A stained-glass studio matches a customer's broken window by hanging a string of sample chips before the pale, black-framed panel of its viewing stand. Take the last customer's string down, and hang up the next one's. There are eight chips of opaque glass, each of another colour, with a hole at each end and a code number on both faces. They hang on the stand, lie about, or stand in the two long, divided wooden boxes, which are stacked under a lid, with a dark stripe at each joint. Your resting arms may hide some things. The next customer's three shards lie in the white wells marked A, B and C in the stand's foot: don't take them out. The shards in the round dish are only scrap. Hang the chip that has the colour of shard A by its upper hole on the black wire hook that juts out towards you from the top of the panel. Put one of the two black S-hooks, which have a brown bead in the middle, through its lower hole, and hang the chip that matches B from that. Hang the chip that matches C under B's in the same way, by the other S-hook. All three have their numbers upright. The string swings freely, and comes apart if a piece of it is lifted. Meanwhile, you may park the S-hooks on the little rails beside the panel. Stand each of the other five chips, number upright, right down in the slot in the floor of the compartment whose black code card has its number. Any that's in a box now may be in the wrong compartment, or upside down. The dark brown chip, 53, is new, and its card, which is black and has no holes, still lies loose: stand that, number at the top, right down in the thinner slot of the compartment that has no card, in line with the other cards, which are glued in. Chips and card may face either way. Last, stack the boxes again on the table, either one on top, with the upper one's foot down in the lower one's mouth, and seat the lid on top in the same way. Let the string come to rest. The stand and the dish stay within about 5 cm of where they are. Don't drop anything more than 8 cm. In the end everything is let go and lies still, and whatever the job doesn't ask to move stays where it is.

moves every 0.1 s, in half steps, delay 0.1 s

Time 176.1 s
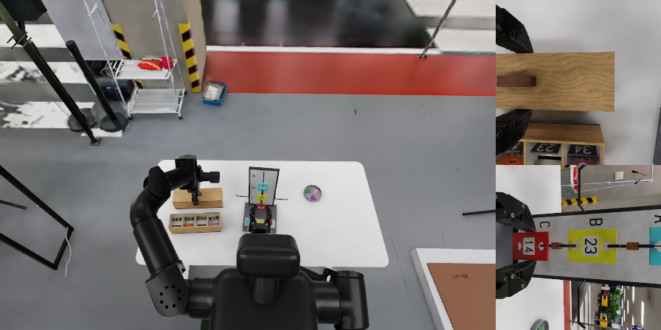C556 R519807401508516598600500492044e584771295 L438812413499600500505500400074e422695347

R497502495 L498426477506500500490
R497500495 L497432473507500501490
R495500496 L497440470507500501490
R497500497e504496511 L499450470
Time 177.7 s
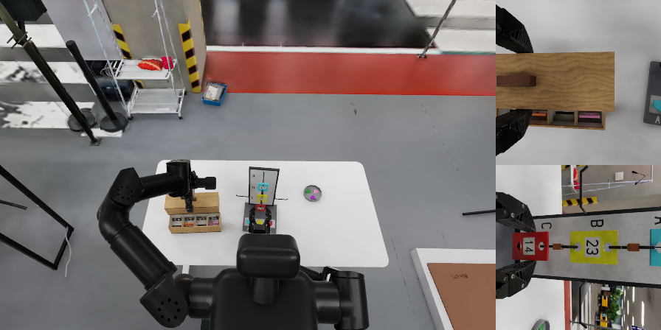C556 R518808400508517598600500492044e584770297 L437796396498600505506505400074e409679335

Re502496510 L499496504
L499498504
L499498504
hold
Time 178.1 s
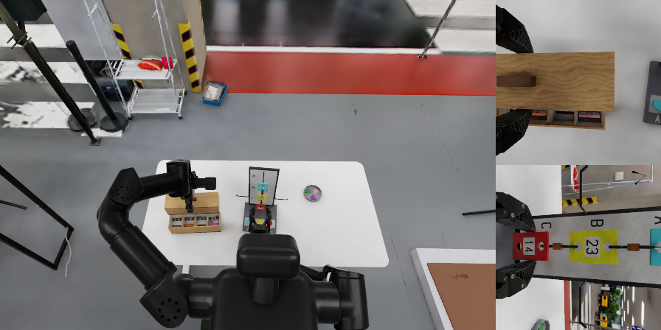C556 R519808400508516598600500492044e584770298 L437796396498600505506505400074e408678334

hold
R498500499500500500515 L500502473
R500500500500500500515 L502506443
R500500500500500500514 L505512422
R500500500498500499507 L506512423500502500490
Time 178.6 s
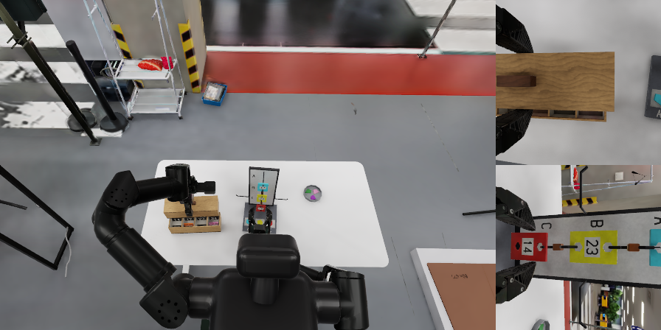C556 R518808400508517598600500492057e585770297 L437797386498600507506507400074e405678331

R499498483 L504512453
R498492466 L504512480
R494494452 L500510500
R493496447 L501512498
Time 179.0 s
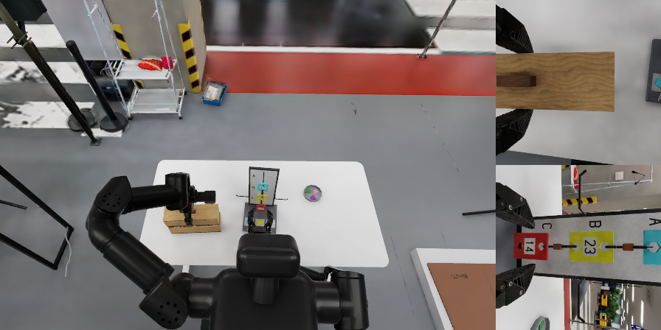C556 R518806394509516598600499491058e587770295 L437799382498600506506507400074e403678329

R492496448 L501508498
R492496451 L504504498
R497500470e499506467
R497500473e496508465 L506502500
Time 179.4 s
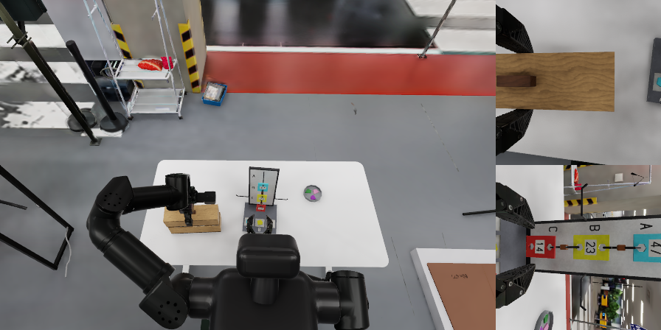C556 R517805387508516598600499492058e588771291 L437800382498600507506507400074e403679329

R501500472 L507502501
R498498472 L508500499
R499500483 L506500500
R498502490 L507502498
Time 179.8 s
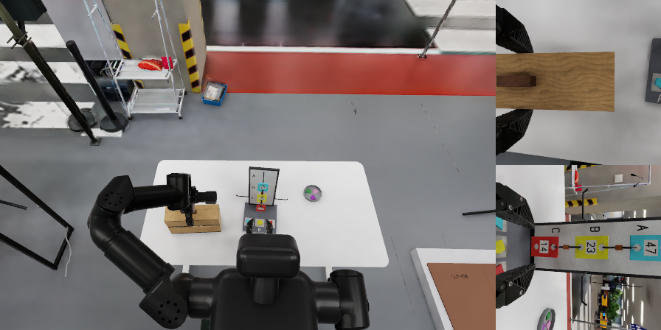C556 R517804383508517598600500492058e588771287 L438800383498600507506507400074e403679330

Re493504481 L510502498
Re491504479 L507502498
L505504497
L503504497500500497490
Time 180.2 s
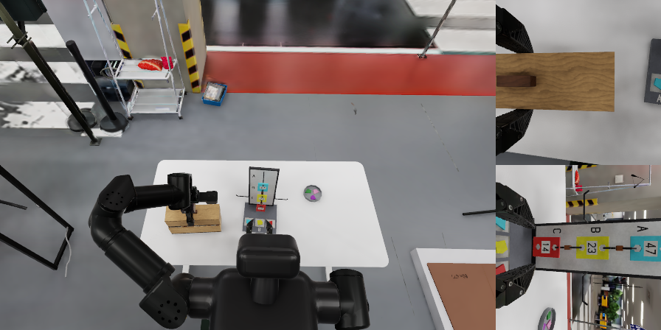C556 R517805382508517598600499492058e588772285 L439800383498600507506507400074e403679330

L503506497500500494490
L504504493
L502502489
Re492504485 L502502489
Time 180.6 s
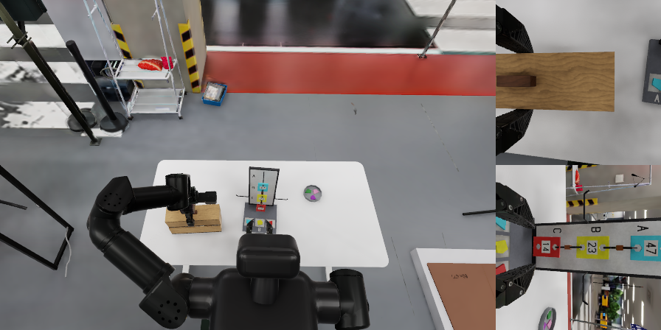C556 R517805382508517598600499492058e587772284 L439800382500600507506507400074e402679329

Re492504485 L501502490
L501504493496502502490
L501504496494502500490
L501504498493500499490
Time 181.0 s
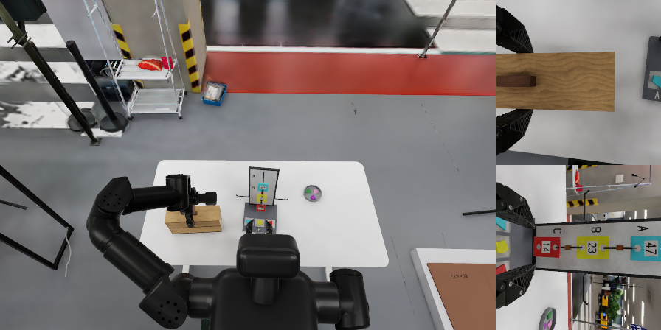C556 R517805382508517598600499492058e587772283 L439800381500600505505505400074e403679329

L501506498493500499490
L500506500492500501490
L500506500493500499490
L501506498
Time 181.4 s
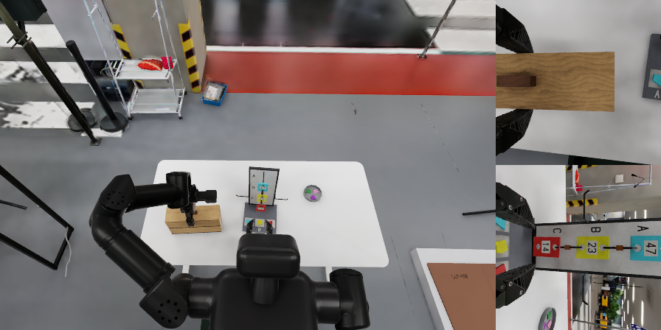C556 R517805382508517598600499492058e587772283 L439801382500600501506501400074e404679331

L501504498
L501504496
L501504496
L501504496
L501504496
L503502497
L503502497
L501502496
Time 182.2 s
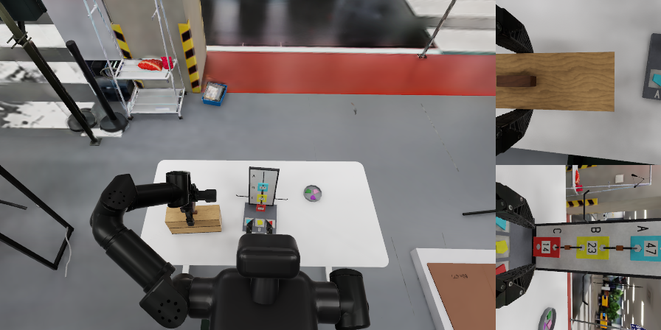C556 R517805382508517598600499492058e587772283 L439801382500600501506501400074e404679331

hold
hold
L501500498499500502522
L501500498499500502522
L501500498500500500520
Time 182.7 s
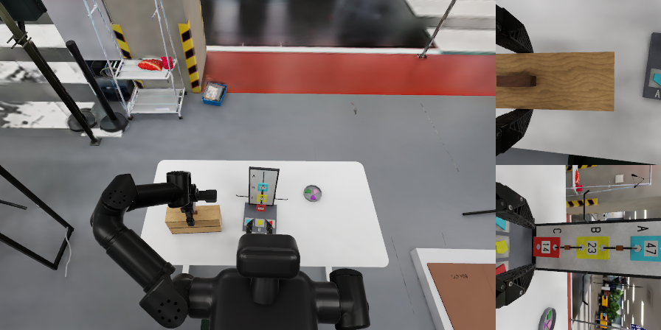C556 R517805382508517598600499492058e587772283 L440801381500600500506500400088e405680331

L497500500500500500511
hold
hold
hold
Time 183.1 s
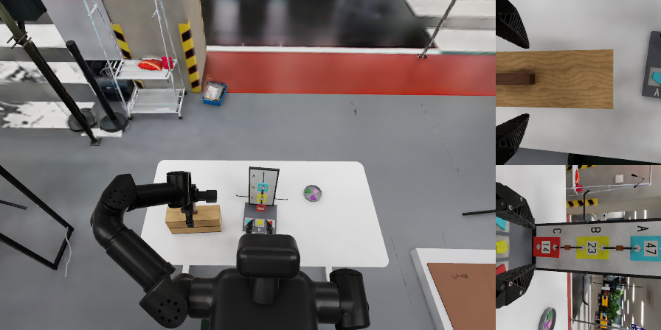C556 R517805382508517598600499492058e587772283 L439801381500600500506500400095e404678331

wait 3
L500476500
L500452500
L502426504
L500412503
L502418504
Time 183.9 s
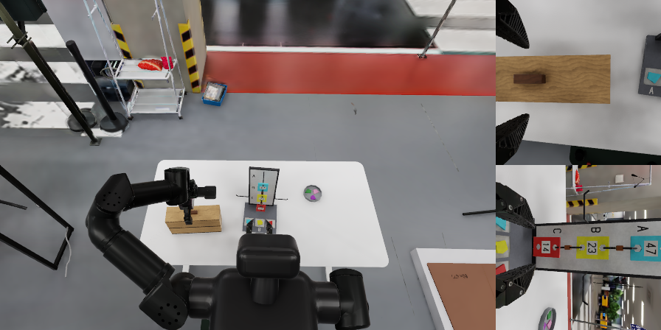C556 R517805382508517598600499492058e587772283 L439787381500600499506499400095e403673327

L502432504
L502462501
L502486501
hold
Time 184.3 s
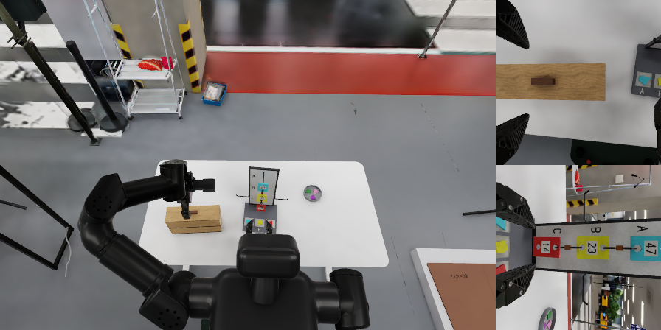C556 R517805382508517598600499492058e587772283 L439780382500600500505500400095e403669323

L503502497
hold
hold
hold
hold
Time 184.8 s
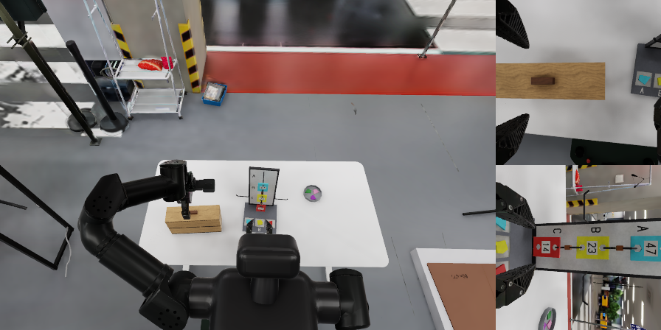C556 R517805382508517598600499492058e587772283 L439780382500600500506500400095e403669323

hold
hold
hold
hold
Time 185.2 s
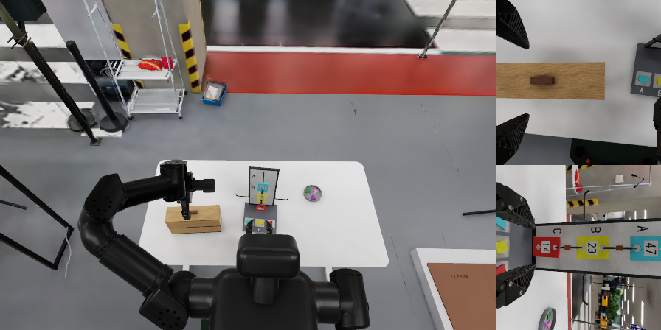C556 R517805382508517598600499492058e587772283 L439780382500600500506500400095e403669323

hold
hold
hold
hold
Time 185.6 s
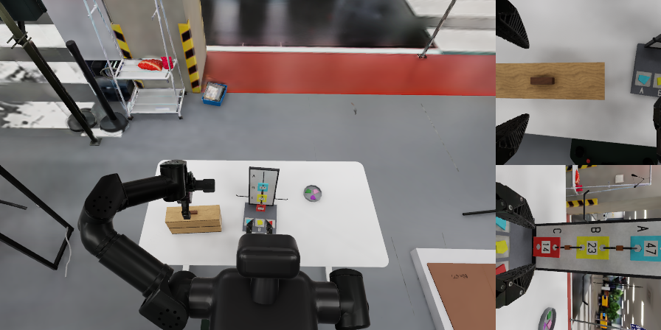C556 R517805382508517598600499492058e587772283 L439780382500600500506500400095e403669323

hold
hold
hold
hold
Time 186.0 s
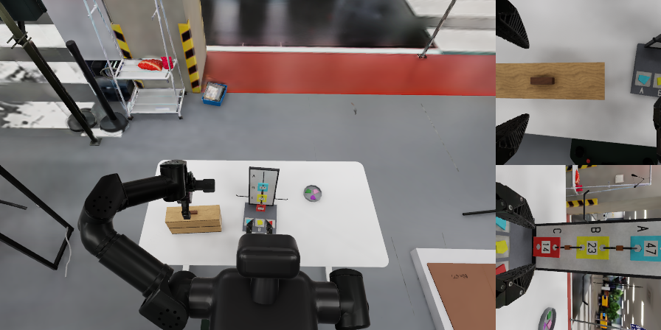C556 R517805382508517598600499492058e587772283 L439780382500600500506500400095e403669323

done
